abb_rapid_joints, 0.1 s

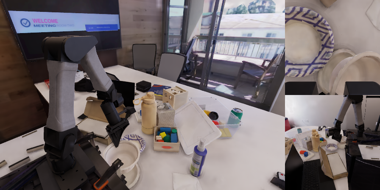R joints 21 109 43 -30 28 35, 208 19 109, 8 -47 -88, -24 -87 44, 8. Camera -31 -405 592, 63 64 -44, 70 -71 -2
MoveAbsJ [21.0,109.2,43.2,-30.1,27.8,35.1], vmax, fine, tool0;
g_MoveTo 8.3;

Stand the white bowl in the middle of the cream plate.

MoveAbsJ [21.0,111.4,41.8,-23.2,27.2,35.2], vmax, fine, tool0;
g_MoveTo 7.4;
